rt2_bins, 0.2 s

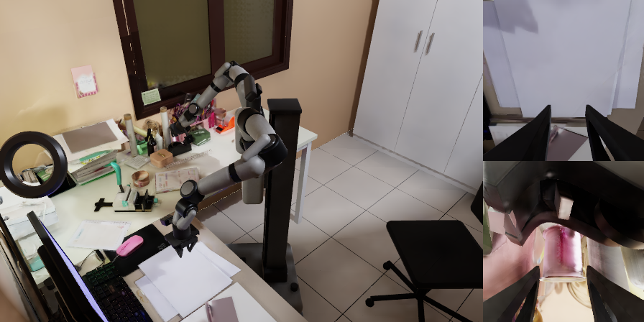R 432 -481 83, 39 -47 -79, 76 65 0, 49. L 294 447 140, 0 0 -100, -77 -64 0, 35. Base. Camera 125 1309 1111, -3 -82 -56, -100 4 0

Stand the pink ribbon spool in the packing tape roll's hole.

0 128 126 162 126 126 127 134 128 128 128 128 128 128 153 128 128 128
